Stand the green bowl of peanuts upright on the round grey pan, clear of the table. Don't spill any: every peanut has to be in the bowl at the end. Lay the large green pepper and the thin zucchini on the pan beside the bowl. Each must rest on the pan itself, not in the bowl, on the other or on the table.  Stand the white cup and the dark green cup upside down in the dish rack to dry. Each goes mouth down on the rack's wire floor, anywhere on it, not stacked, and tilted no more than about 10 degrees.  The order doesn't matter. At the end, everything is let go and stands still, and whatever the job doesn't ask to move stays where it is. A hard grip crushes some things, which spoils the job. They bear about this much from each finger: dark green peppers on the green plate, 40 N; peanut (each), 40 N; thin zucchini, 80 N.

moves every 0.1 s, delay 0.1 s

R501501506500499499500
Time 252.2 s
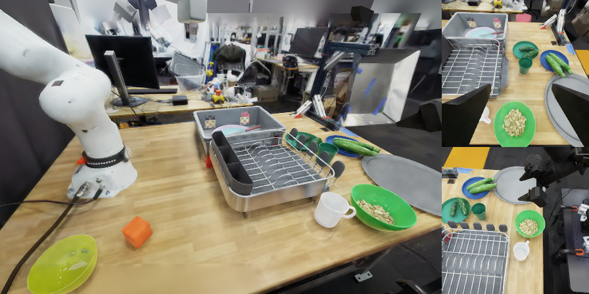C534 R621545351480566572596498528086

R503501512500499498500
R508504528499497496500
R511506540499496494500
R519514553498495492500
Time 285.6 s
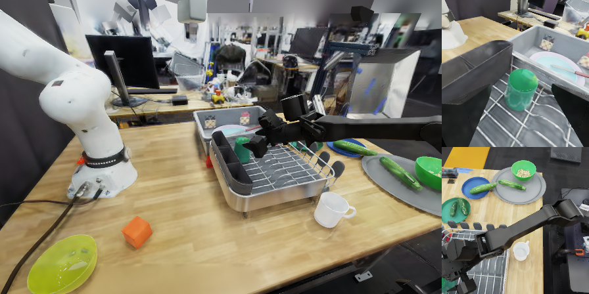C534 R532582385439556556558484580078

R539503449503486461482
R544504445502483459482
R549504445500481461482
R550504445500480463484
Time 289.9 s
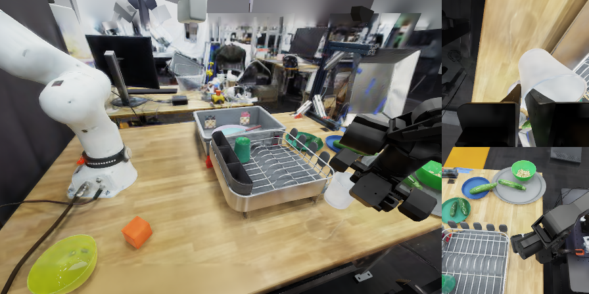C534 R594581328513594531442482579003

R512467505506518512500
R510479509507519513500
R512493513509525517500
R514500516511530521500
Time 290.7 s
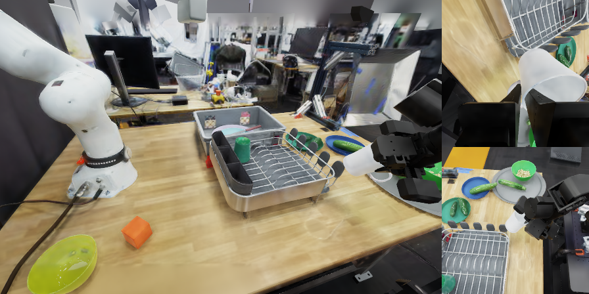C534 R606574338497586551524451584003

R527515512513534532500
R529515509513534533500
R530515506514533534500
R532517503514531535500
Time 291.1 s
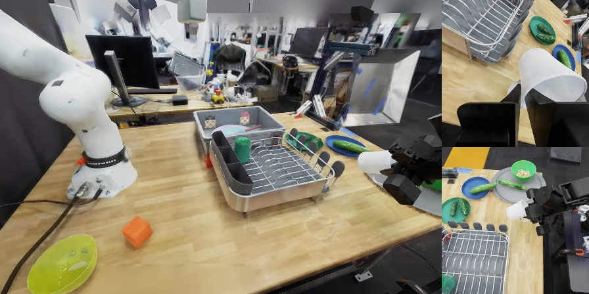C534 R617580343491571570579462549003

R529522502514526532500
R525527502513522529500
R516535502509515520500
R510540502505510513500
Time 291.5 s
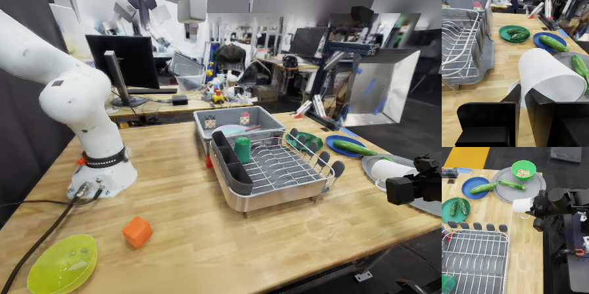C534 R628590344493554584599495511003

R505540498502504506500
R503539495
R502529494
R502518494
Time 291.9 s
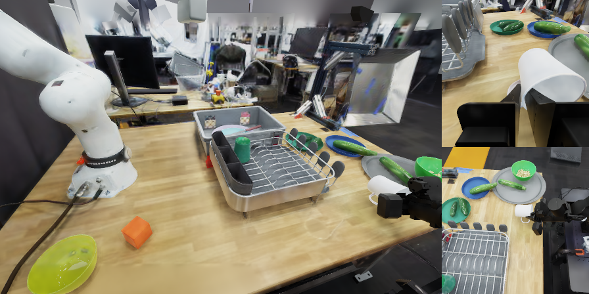C534 R630605343494550586600503505003

R501508497
R500503499
hold
hold
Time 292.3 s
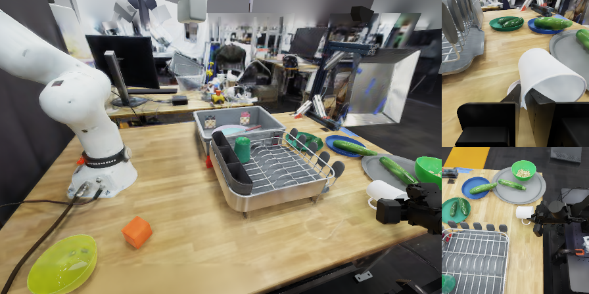C534 R630608342494550586600503505003

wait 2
R500503500
R500505500
R499507499501501499500
R499508499
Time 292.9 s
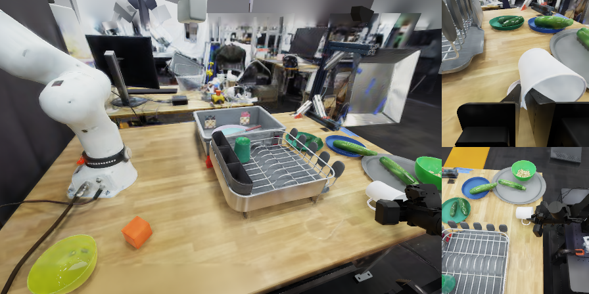C534 R630610342494550586600503505003

R500507499
R501506500500502500500
R500509500500501500540
R500511500500500500540
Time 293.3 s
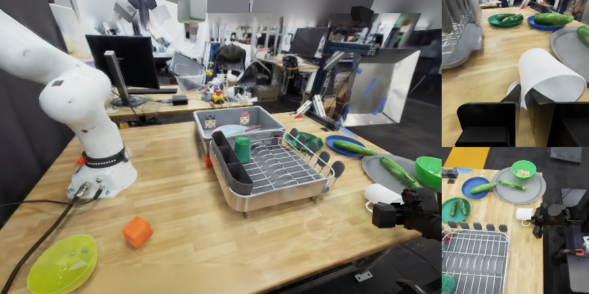C534 R630613341497550587600501503014

R500507499499500500528
R500502499500500500506
hold
hold
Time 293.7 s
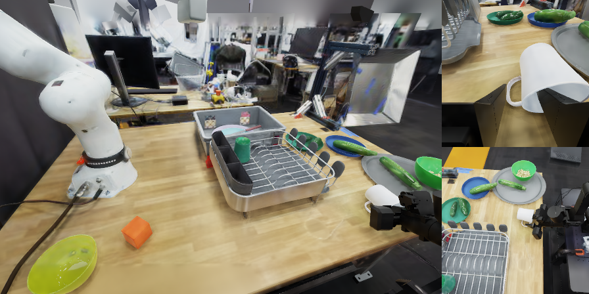C534 R630615342496549587600502503042

hold
hold
hold
hold
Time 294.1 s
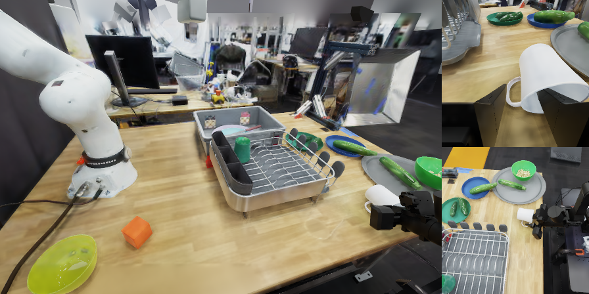C534 R630615341496549587600502503042

R499498495498500499500
R498494491496500498500
R498492480494500497500
R500490474493500497500
R502490475492500496500
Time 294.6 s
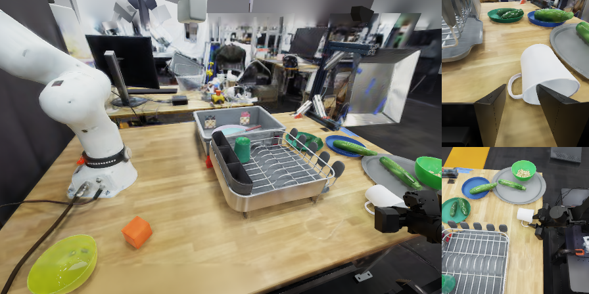C534 R629612336498554584600499504042

R503489480492500495500
R499479497490500494500
R495471510487500494500
R496466522480499493540
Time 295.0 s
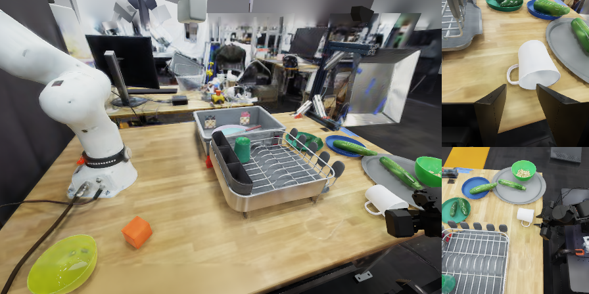C534 R630606331503565576600491504042

R498468526474499492540
R501473528469499493530
R504480527466499495509
R509489525464501498500
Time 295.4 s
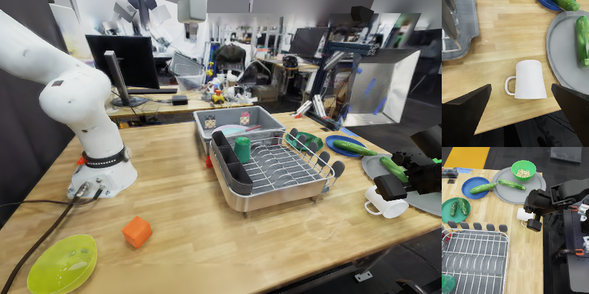C534 R630593343511591541598484510086

R511494523463502501500
R514500519464503504500
R514503515466504506500
R511510509473504506500
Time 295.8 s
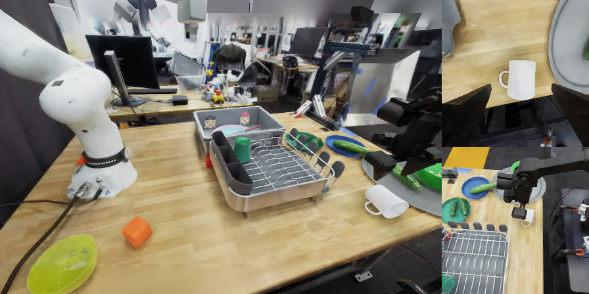C534 R634593350508600497599492512086

R509514504479504504500
R504515501487502502500
R501513498492500501500
R500507498496500500500
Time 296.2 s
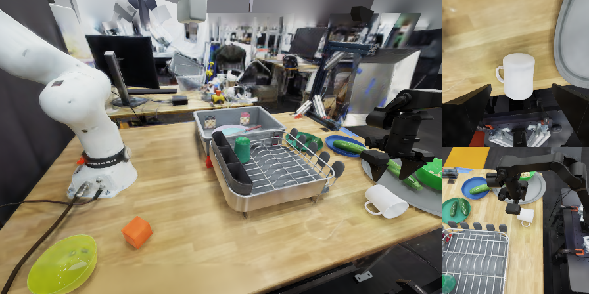C534 R637598352503596471600499508086

R500502500
hold
hold
hold
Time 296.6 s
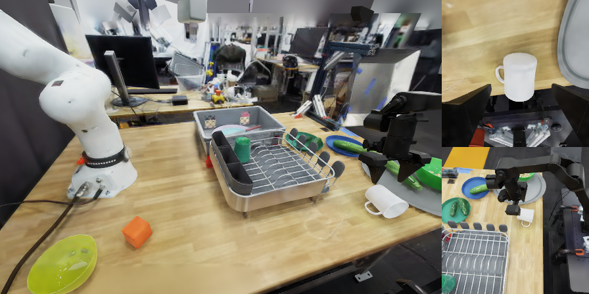C534 R637599352503595469600499509086

R500503500499500501500
R501506500
R501514498496500502500
R501520497494500502500
R500525496493500501500
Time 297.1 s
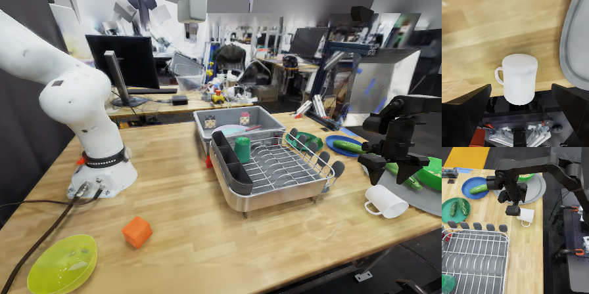C534 R638603351502594466600501508086

R500526496494500500500
R499521496496500500500
R499516497497500500500
R499511498
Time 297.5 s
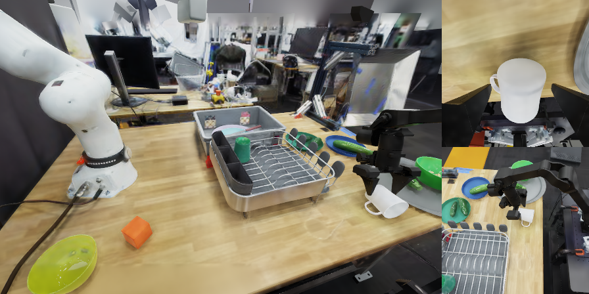C534 R638612349501591459600502508086

R500509498498500500500
R500505499499499500491
R500501500499500500491
R499500500500500500482
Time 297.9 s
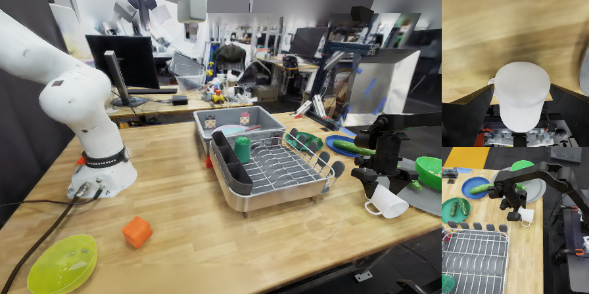C534 R638615349501591458600502508074

R499500500500500500482
R500501499499500500482
R500500500500500500482
R500500500500500500482
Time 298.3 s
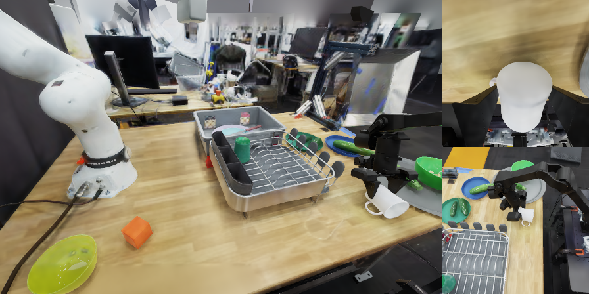C534 R638615349501590457600502508062

R500500499500500500482
R500500500500500500491
R500500500500500500491
R500500500500500500491
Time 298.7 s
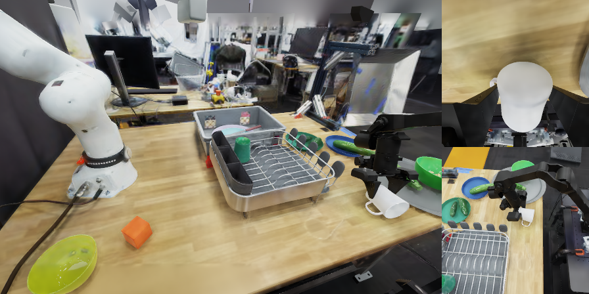C534 R638615349501590457600502508061

hold
R500494500
R500489500501500500490
R498476502505499501490
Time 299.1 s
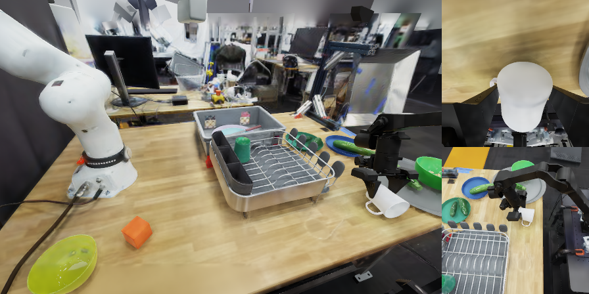C534 R638613349501590457600502508061

R496465504509499501490
R490452509515498503490
R484445513520496504490
R476440518525494506490
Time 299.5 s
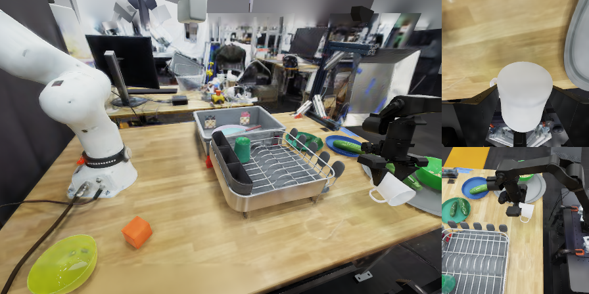C534 R635598352500596471599503511061

R469438520527492507490
R461442524528490509490
R454448526528488510490
R446460530526487511490
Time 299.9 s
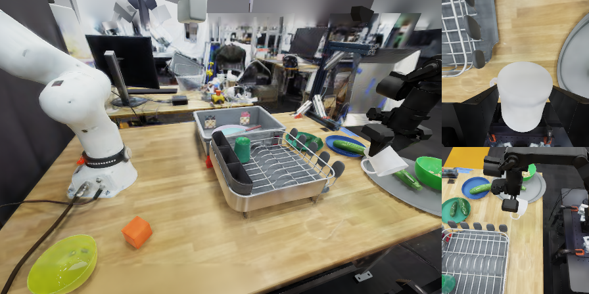C534 R619573362489599511596508527061

R441469533524486511490
R436483533520485510490
R434491532518485510490
R432498528516486510490
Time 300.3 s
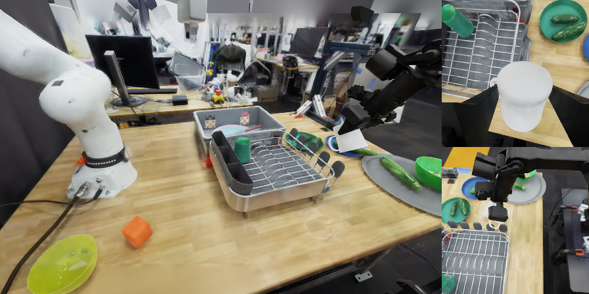C534 R594566375470589535587511548061

R430500525516486510490
R429504520516486511490
R427506515516485512490
R428510507517485512490
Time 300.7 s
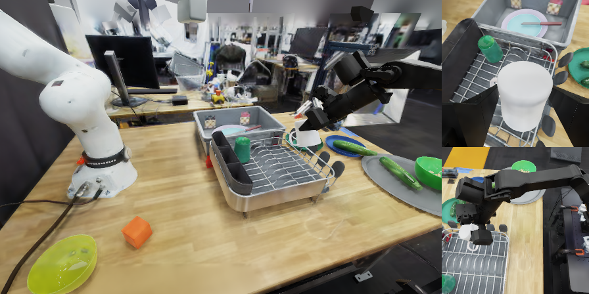C534 R565568383449574545574511566061

R428512501518485513490
R434516491517486513490
R440518485517487514490
R456518481514489512490
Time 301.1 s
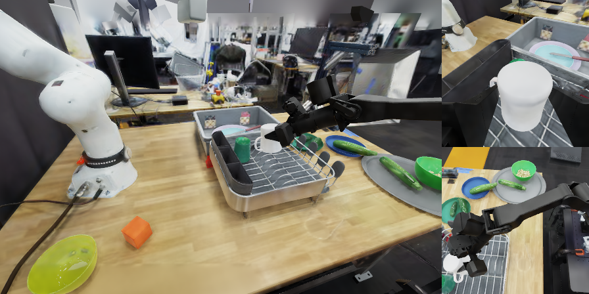C534 R541574381431554548560506580061

R468518480511491510490
R482523486507494506490
R490531492504497503490
R496526497
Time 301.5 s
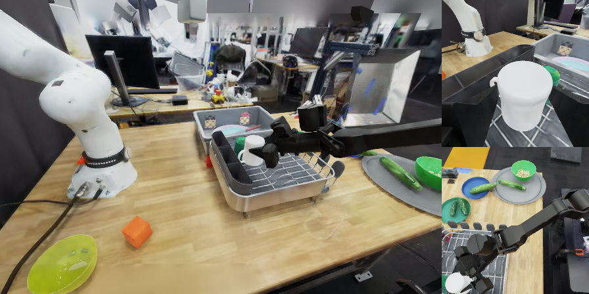C534 R530583374420539546550502586061

R499518499
R500506500
hold
hold
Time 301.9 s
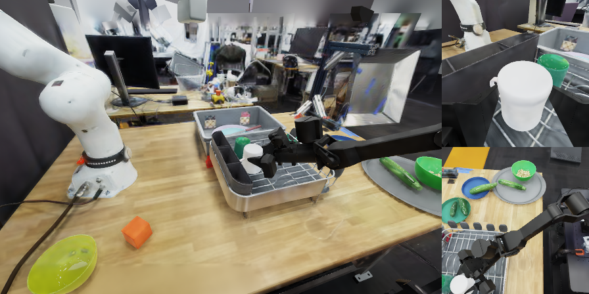C534 R530590374420538546550501587061

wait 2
R500503500
R500508500
R500512500
R500515500
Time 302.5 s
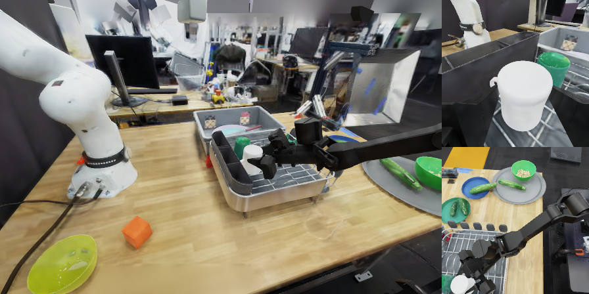C534 R530591374420538546550501587061

R501512500
R501508500
R500504500500500500526
R500502500500500500526
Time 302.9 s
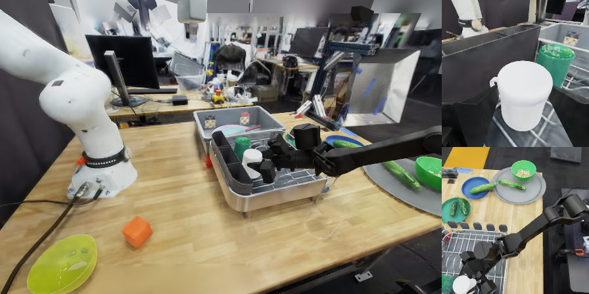C534 R530595374420538546550501587064

R500501500500500500518
hold
hold
hold
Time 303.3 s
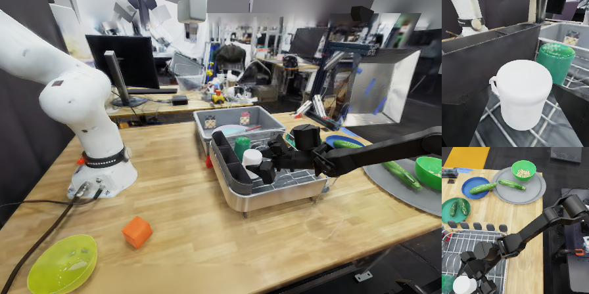C534 R530596374420538546550501587086

R502495499
R504487498
R510474500499502500500
R515464502499503500500
R521465518496509499500
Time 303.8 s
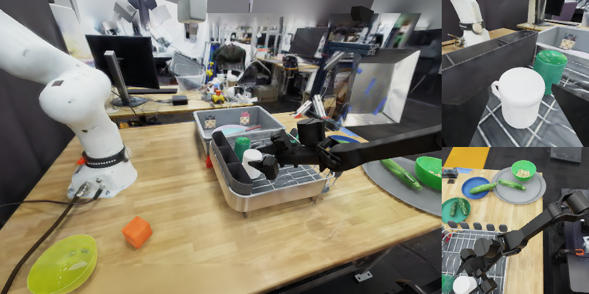C534 R533587374421539547551502586086

R524471532494514499500
R534477546492521500500
R541479553491524500500
R549483554491526500491
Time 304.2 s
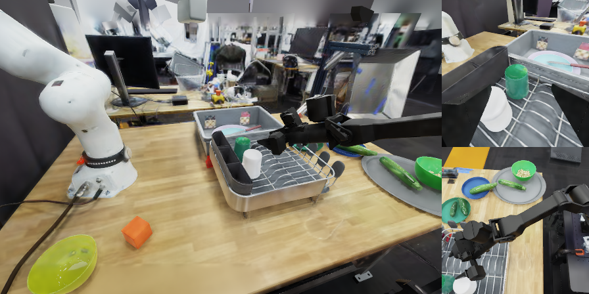C534 R543577388432544559568507573086

R553485551492527500491
R557489545492527501482
R561491542493528502482
R565497537494528502482
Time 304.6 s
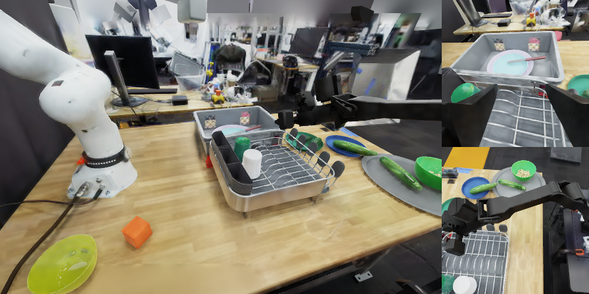C534 R565572408459552575590513541058

R566500534494528501500
R567507529495528501493
R570511526496528501500
R568519523497527501500
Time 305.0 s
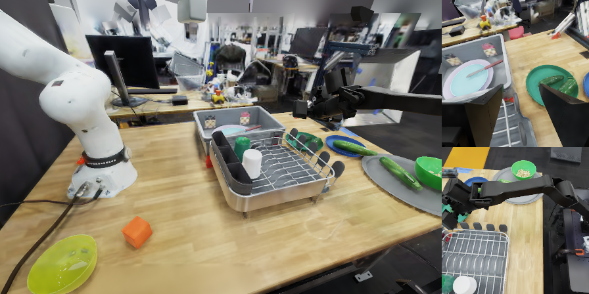C534 R592573421489557581599515502049

R566525520497526501500
R552538518498521501500
R539549516498516500500
R522553512498510500500
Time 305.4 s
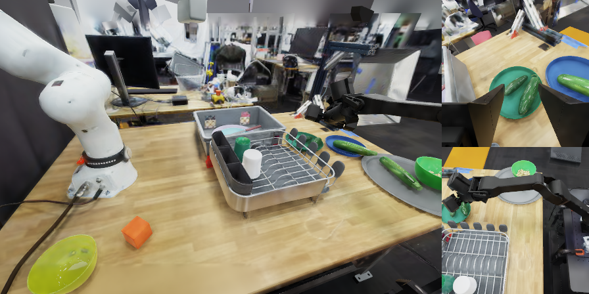C534 R616585429516560579594515469048

R510551509498505500500
R502536506
R500522504499500500500
R499510501
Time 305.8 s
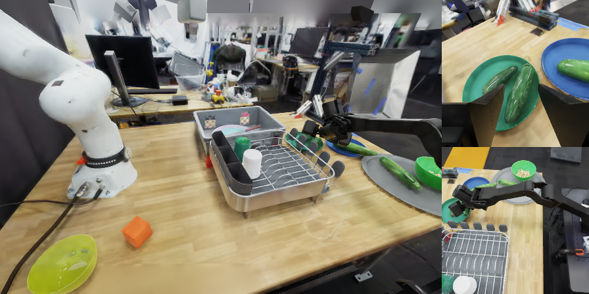C534 R620604431521562576592514463048

hold
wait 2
R499503501
R498506502
R498515504500501500500
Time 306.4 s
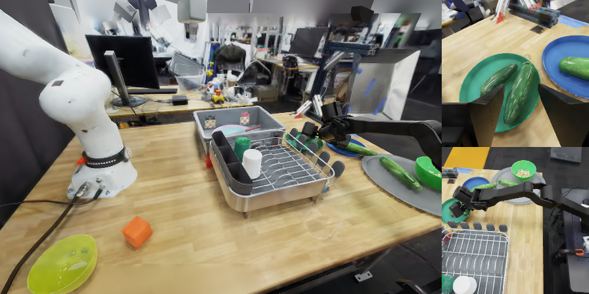C534 R620606432521562575592514463048

R496522505500502501500
R496521505
R497517504
R498511503501500501500
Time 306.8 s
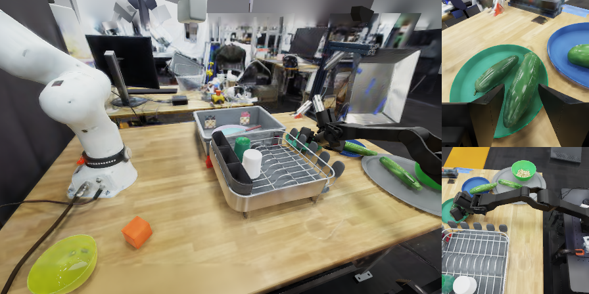C534 R619614433522563575591514461048

R499509502
R500505501500501501495
R500502500500501500495
R500500500500500500490
